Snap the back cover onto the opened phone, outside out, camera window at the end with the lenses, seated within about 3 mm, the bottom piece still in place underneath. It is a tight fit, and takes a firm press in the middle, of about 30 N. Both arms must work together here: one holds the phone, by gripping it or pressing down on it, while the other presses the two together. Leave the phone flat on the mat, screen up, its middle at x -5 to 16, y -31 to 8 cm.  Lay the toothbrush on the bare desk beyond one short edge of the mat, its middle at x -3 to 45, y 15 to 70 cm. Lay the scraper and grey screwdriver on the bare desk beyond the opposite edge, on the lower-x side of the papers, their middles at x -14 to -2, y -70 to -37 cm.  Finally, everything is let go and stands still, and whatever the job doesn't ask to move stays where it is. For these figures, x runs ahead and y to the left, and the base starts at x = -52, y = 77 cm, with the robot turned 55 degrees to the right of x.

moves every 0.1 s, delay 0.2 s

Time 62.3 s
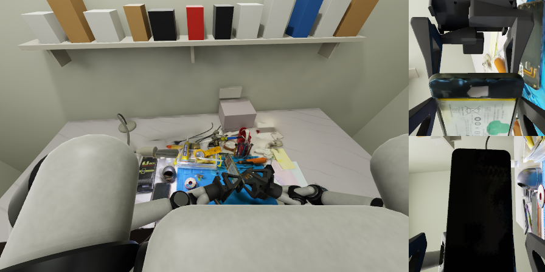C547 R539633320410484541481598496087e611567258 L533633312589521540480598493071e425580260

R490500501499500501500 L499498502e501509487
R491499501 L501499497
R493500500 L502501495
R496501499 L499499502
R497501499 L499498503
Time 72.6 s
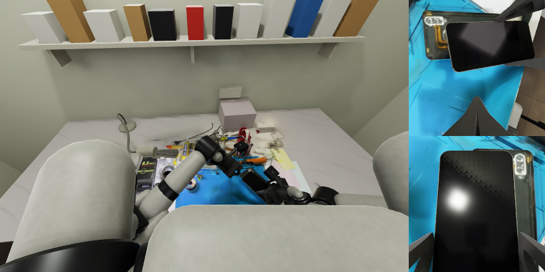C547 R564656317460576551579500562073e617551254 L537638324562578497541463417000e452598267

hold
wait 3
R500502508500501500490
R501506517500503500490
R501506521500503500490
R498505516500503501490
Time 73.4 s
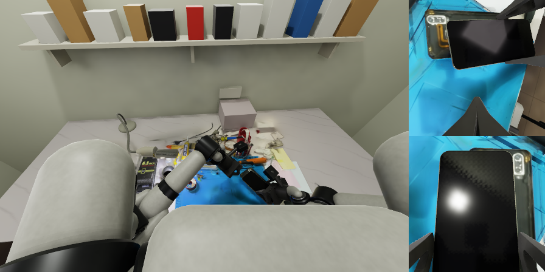C547 R565658320462576552580499560073e616552255 L537638325562578497542464417000e452598268

R499504511
R499505509
R499506505499501500490
R498505502
R498505501
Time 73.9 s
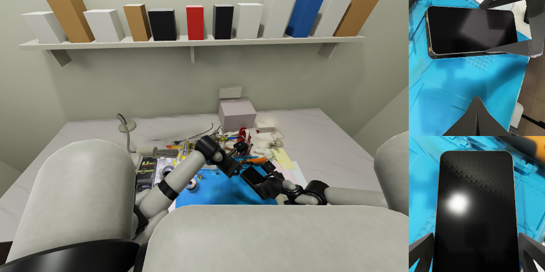C547 R566661326464576553581498558073e615557257 L537638325562578497542464417000e452598268

R500505501
R500506500
R498506500
R499503500e500506496
R499502498e501504495
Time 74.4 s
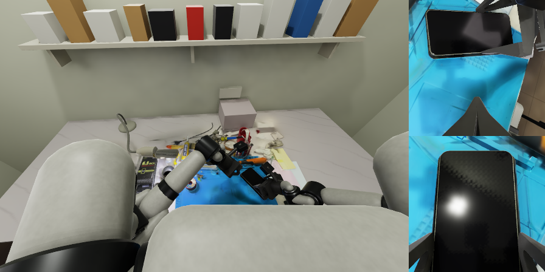C547 R566664327464577554582498557073e614560257 L537638325562578497542464417000e452598268

R499502498
R500502498
hold
hold
hold
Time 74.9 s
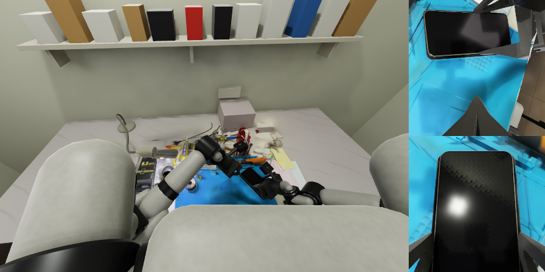C547 R565664327464576554582499557073e614561256 L537638325562578497542464417000e452598268

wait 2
R495501495
R489501491
R485501488499499500490
R481501485499497501490
R481503484498497502490 L507512499498501498500
R484503484497498502490 L513523498497501497500
R487503485497499502490 L515524495496501497500
R490503488 L514509496498501497500
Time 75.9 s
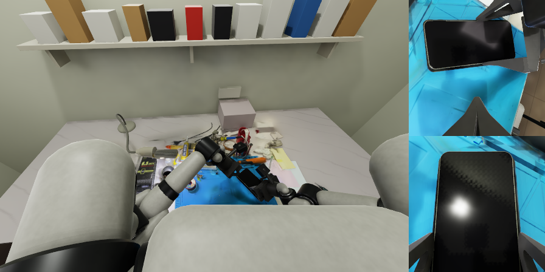C547 R560663324463576554581498559073e613562256 L537644325562578496542463417000e453598268

R492503490e500505494 L512507496498501497500
R492503490e500505493 L512509498498501497500
R492503488 L511511497498501497500
R494503489 L510508497499501497500
R496503491498499501490 L509505497e503499502
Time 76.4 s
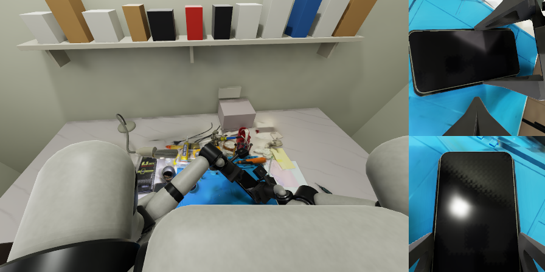C547 R556664322462576553581499559073e613564255 L541650324565576492539458418000e456599268

R496502491 L508505497498500498500e503499503
R496502491 L507505498
R495502491 L507502501
R494502491 L508501502
R495502491 L506501502500500498500
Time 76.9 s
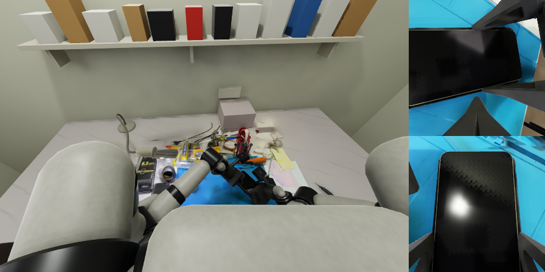C547 R556664322462576553581499559073e613564254 L544655322566575489538455419000e457599267

R496502491e501503494 L504499500
R497502492e501503494 L504497500
R497502492 L504497500
R499502493 L504497500
R499502494 L504497500
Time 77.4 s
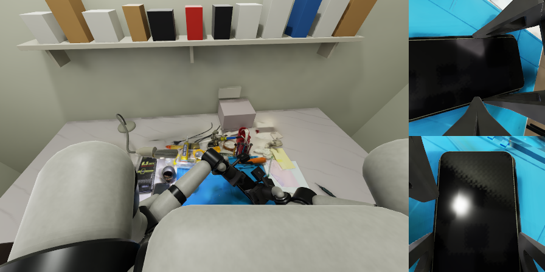C547 R554664321461575553581500559073e613565253 L544656322566574490538455419000e458599268

R500502495 L504497500
R500501496 L502498500
R500501496 L501498500
R500501497
R500501498
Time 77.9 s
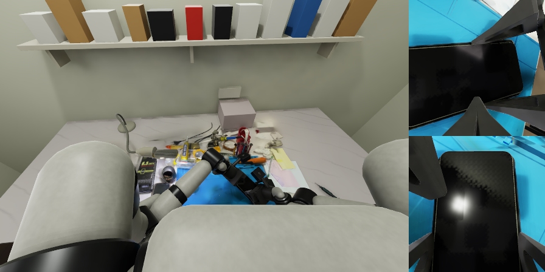C547 R554664320461576552580501560073e613565253 L545655322567574489537454419000e459600268

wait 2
L506505499
L512510499
L515513499
L516513498
L515512499
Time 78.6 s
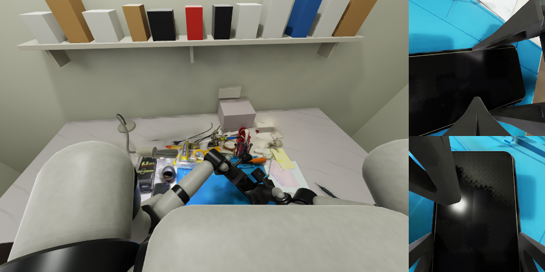C547 R554664320461576552580501560073e613565253 L549657322567573489537454419000e461600268

L513511499
L510508499
L505507499
L501507500
R499500500e500504494 L499507500
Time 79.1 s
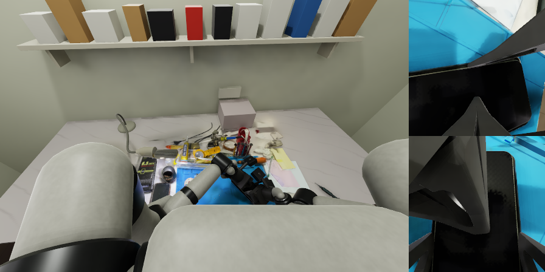C547 R554664320461576552580501560073e613566253 L555662322568573489537454419000e467601269

R499501500e500505493 L499507500
R500503499 L500506500
R500503500 L500506500
R501502500 L499508499
R502502500 L498509499
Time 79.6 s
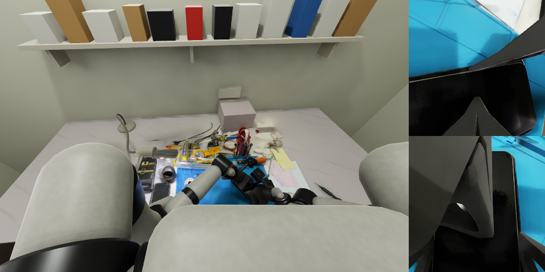C547 R553664320460576552580501560073e613567251 L555664322568573489536454419000e467601269

R502501501 L497509498
L497511498
L496510498
L496510498
L495509498
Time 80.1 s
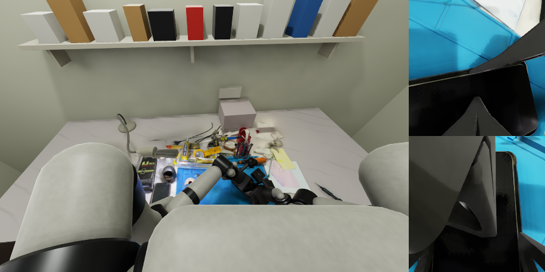C547 R554665320461576551580501560073e613567251 L556664322569572489536454419000e468601269

L495509498
L495509498
L495509498
L495509498
L495509498
L495509498
L495509498
L495509498
L495509498
L495509498
R500499501500499500516 L495509498
R500499501500499500516 L495509498
R500499501500500500512 L495509498
R499499501500500500511 L494509498
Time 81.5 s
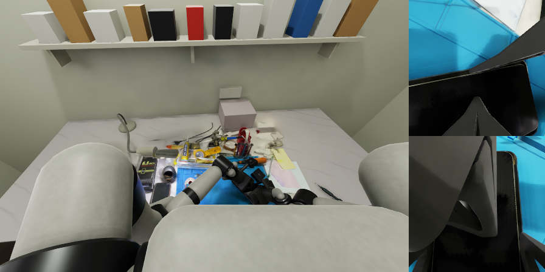C547 R554665319460576551580501560076e614566251 L556665322569572489535454419000e468601269

R500499501500500500511 L494509498
R501487499500500500511 L495509498
R503476497500500500511 L495509498
R507466494501500500509 L494503498
R515462496 L493496498500499503500
R517468502504501498500 L495492499
R516466500503501498500 L487481501
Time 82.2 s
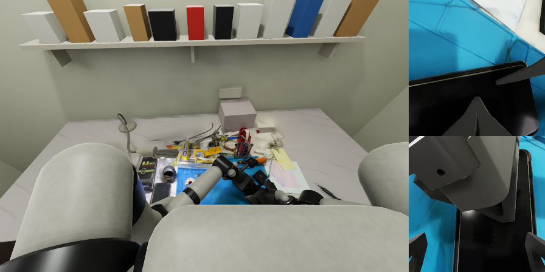C547 R554657313458577548579504561087e616558250 L556664322568573489537454419000e467601269

R516460495 L478472501
R513468501503501499500 L478476501
R511485509504502498500 L483485501
R504493509503502499500 L486491500
R503494508 L489491499
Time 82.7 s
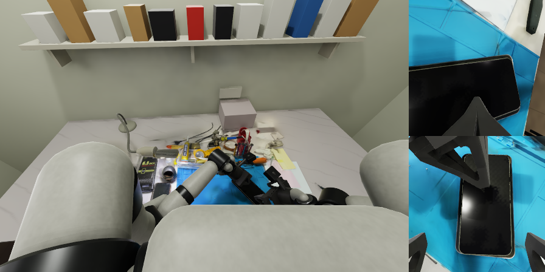C547 R559646309459577549579503562087e620544249 L550654322567573490538455419000e462600268

R502494508 L490492501
R502494508 L491493501
R501495506 L492494500
R501496504 L492493500
R502497504 L492493500
